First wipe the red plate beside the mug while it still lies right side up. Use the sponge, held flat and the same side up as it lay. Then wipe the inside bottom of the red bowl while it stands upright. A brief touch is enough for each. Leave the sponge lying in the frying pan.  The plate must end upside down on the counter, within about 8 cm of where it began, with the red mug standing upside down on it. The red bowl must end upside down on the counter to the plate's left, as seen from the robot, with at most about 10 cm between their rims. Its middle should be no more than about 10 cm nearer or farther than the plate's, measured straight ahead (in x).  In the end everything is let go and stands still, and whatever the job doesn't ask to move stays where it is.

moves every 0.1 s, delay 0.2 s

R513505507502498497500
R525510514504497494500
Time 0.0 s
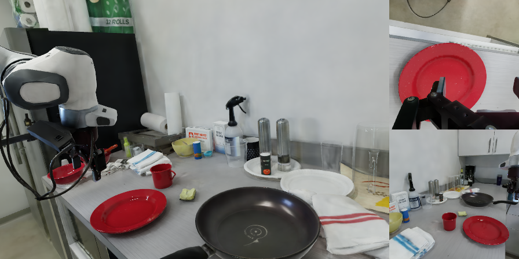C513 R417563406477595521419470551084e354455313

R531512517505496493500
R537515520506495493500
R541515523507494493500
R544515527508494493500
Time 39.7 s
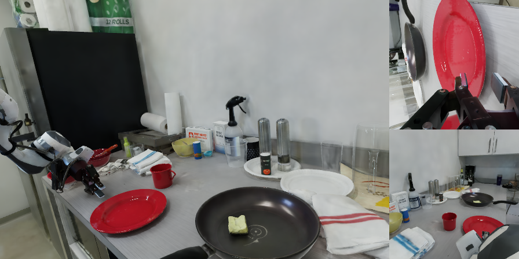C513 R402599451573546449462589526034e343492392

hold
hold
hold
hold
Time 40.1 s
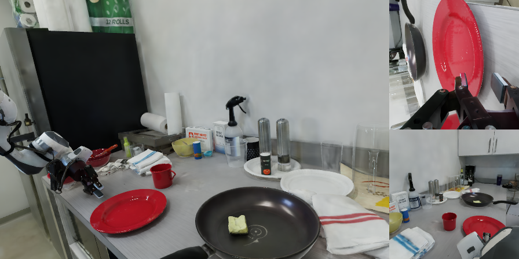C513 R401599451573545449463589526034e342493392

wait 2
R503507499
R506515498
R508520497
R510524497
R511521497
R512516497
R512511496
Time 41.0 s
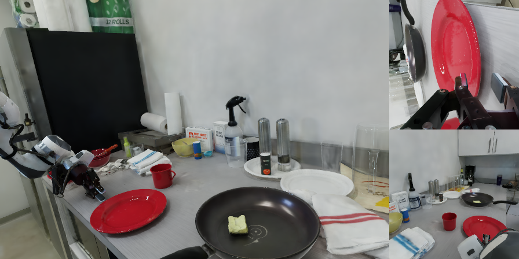C513 R403603450573544448464590525034e342495394

R512508495
R512506493
R512506491502499502500
R508505492502499502500
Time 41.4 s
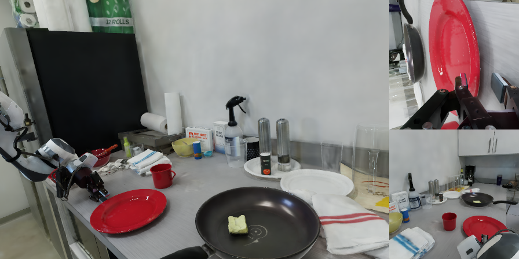C513 R407605449574543448465590525034e343496395

R507505491502499503500
R506505491502499503500
R506505490502499503500
R507504489502499504500
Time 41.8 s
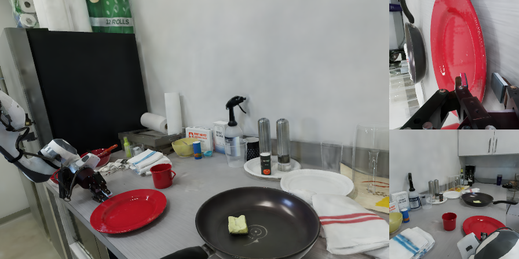C513 R409605448574542448466591525034e344496395

R507503489502499504500
R507503488502499504500
R505503490502499504500
R502503492502499504500
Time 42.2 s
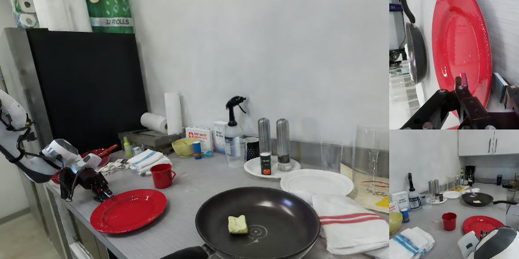C513 R411605447574542447466591525034e344496394

R500503494502499504500
R499503495502498504500
R499503495502498504500
R499503495502498504500
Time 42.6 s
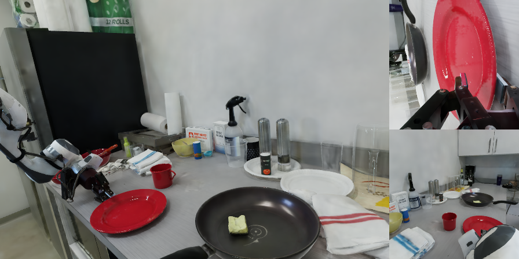C513 R413605446574542447466591525034e345495394

R498502494502499503500
R498502495
R498501496
R499501498
